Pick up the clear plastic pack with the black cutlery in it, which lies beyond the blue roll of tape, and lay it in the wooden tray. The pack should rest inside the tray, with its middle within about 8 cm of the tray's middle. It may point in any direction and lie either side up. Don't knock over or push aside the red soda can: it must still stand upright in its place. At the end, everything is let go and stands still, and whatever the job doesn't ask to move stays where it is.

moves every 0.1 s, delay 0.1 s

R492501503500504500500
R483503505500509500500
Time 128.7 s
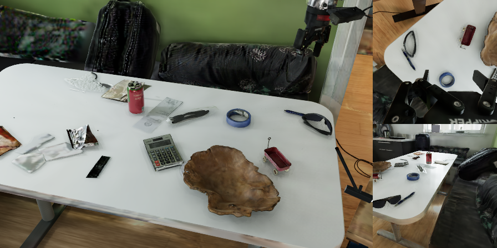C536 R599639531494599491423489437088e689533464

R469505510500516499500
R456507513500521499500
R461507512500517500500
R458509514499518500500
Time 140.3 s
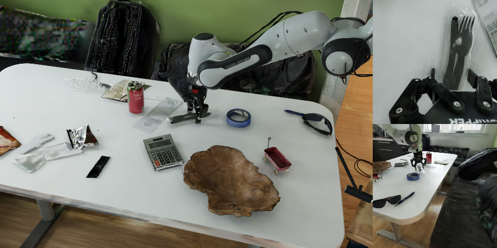C536 R510716557492600503454494589066e614611501

hold
R500501502
R501502502499500497500
R502503502497500495500
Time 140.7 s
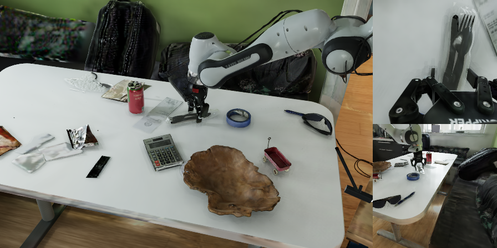C536 R511715557493600503454494589066e614610501

R500503502497500495500
R495504504
R493507505500500500460
R494509505500500501460e502525503
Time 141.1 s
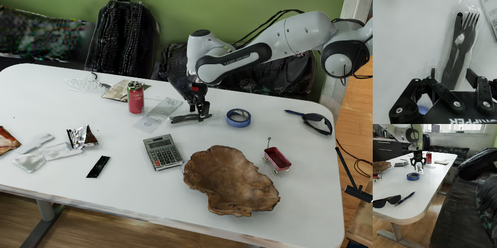C536 R512714556498600500453499589065e614612502

R495508505500501501460
R496506505500501501460
R495505505500501502460
R496508504500501502461
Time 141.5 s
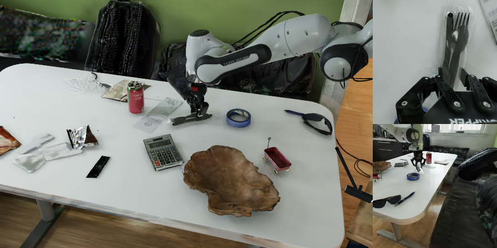C536 R512714557498600500453499588038e614615502

R497509504500501502463
R497509504500501502463
R497509504500501502463
R497509504
R497509504
R497509504
R497509504
R497509504
R497509504
R497509504
R497509504
R497509504
R497509504
R497509504
R497509504
R497509504500501502536
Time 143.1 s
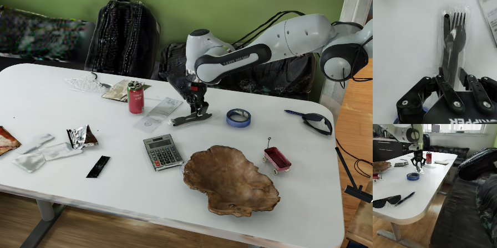C536 R512714557498600500453499588037e614615502

R497509504500501502536
R497509504500501502536
R496508503500501502529
R493503503501500502519
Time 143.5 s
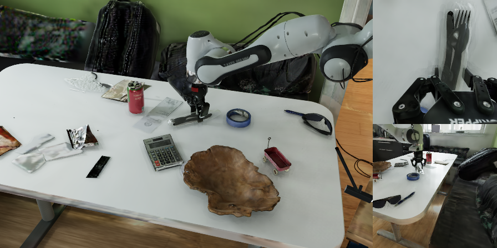C536 R513716557499600500454500589057e614616502

R491499502501500503511
R491496501
R493495501
R497496500
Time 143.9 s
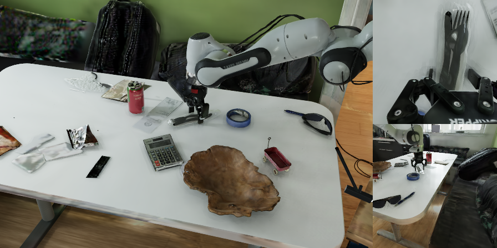C536 R511717558497600501454498589073e615618502

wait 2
R502501499
R502501499
R502501499
R501501497500502499500
R499501494500504499500
R499502493500505499500
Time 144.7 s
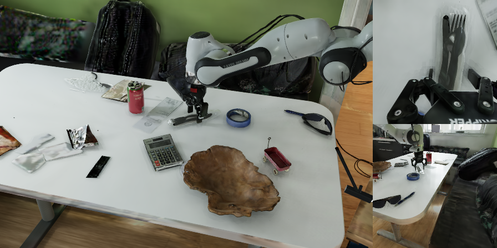C536 R510716558496600500454498589073e615618502

R499504494501504499500
R499506495
R500507497
R500507498
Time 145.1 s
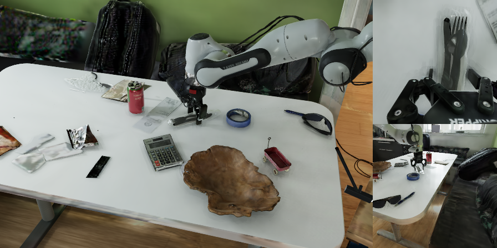C536 R510717556497600500458498591073e614619502

R499506499
R499507499
R499508499
R499509499
R500510499
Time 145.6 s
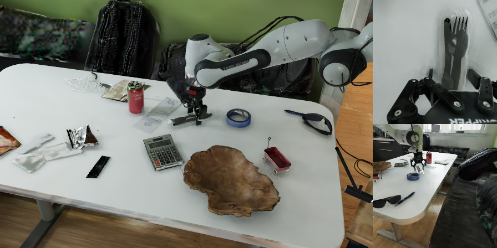C536 R510717556497600500458498591073e614619502

R500511499
R500500500500500500500
hold
hold
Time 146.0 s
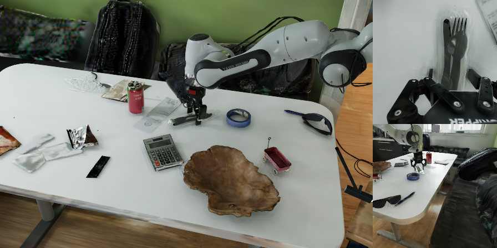C536 R510717556496600500458498591073e614620502

hold
R500498499
R500496498
R500496498
R500496498
R500496498500500500460
R500496498500500500460
R501495498500500500460e499490499
R502497498500500499460
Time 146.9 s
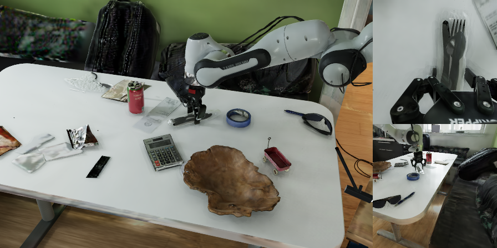C536 R509716556496600501458498591056e614619502

R503499498500500499460
R503499498500500499460
R503499498500500499460
R503499498500500499460
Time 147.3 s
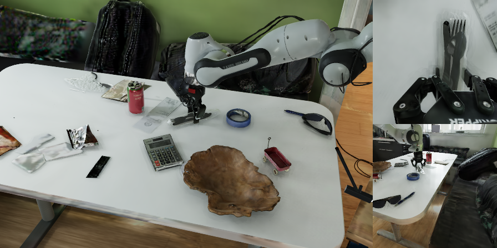C536 R509716556496600501458498591050e614619502

R503499498
R503499498
R503499498
R502499498
hold
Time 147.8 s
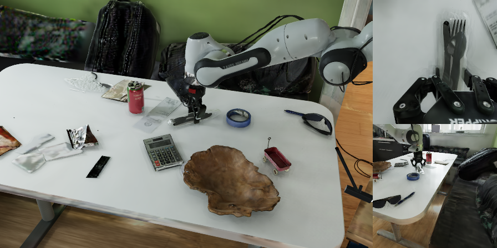C536 R510716556496600500458498591050e614618502

hold
hold
hold
R499499502
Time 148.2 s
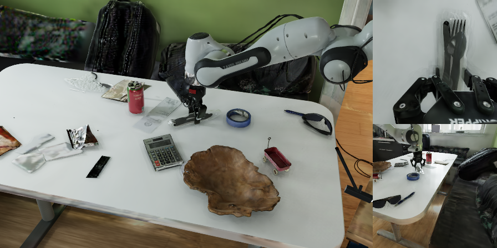C536 R510716555497600500458499591050e614617502

R499499502
R499499502
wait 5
R499490499
R499480498
